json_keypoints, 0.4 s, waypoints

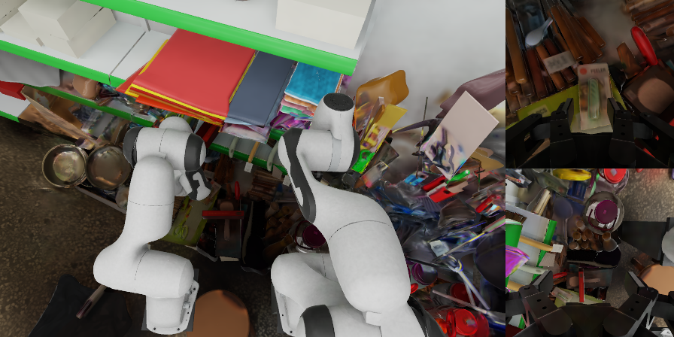R 329 -234 642, -2 1 -100, -100 0 2, 85. L 471 211 157, 36 -28 -89, -63 -78 -1, 41. Camera -116 -45 1492, 46 0 -89, 2 -100 1
{"right": {"points": [331.3, -235.4, 761.6, 381.1, -234.2, 640.5, 276.2, -234.0, 642.8]}, "left": {"points": [426.9, 245.1, 263.3, 451.6, 187.8, 156.4, 489.6, 234.9, 157.1]}}

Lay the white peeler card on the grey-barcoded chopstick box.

{"left": {"points": [432.3, 238.4, 241.9, 452.3, 183.0, 133.0, 491.0, 229.6, 133.3]}}
